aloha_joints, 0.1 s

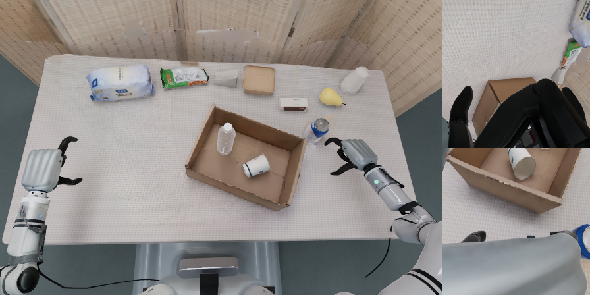R joints 30 -65 -5 -63 -94 54 36, 418 -404 121, -4 56 -83, 100 9 1, 94, tips -4 81 137, -10 160 141, -18 80 87, -32 84 75, -49 86 65. L joints -12 -53 -6 -113 75 79 15, 358 386 230, 42 -54 -73, 89 10 44, 103, tips 26 68 140, 39 159 143, 31 82 79, 47 86 69, 60 82 57. Camera 148 4 969, 33 -4 -94, 2 -100 4
[-0.210, -0.933, -0.107, -1.975, 1.305, 1.372, 0.262, 1.00, 0.026, 0.068, 0.140, 0.039, 0.159, 0.143, 0.031, 0.082, 0.079, 0.047, 0.086, 0.069, 0.060, 0.082, 0.057, 0.525, -1.130, -0.085, -1.103, -1.639, 0.940, 0.627, 0.93, -0.004, 0.081, 0.137, -0.010, 0.160, 0.141, -0.018, 0.080, 0.087, -0.032, 0.084, 0.075, -0.049, 0.086, 0.065]

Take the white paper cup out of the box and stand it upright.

[-0.210, -0.933, -0.107, -1.975, 1.305, 1.372, 0.262, 1.00, 0.026, 0.068, 0.140, 0.039, 0.159, 0.143, 0.031, 0.082, 0.079, 0.047, 0.086, 0.069, 0.060, 0.082, 0.057, 0.612, -1.104, -0.066, -1.224, -1.642, 0.905, 0.628, 1.00, -0.004, 0.081, 0.137, -0.010, 0.159, 0.142, -0.018, 0.080, 0.087, -0.032, 0.084, 0.075, -0.049, 0.086, 0.065]
